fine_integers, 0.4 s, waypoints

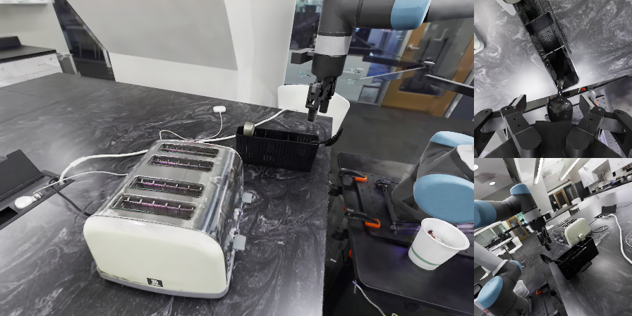R 350 6 205, -4 2 -100, -34 -94 -1, 80. Camera 396 632 462, 23 -79 -57, -95 -30 3
35043,620,20496,-30788,5470,685,7959

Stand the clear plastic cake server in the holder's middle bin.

54764,1924,18426,-31214,1582,-1038,7963
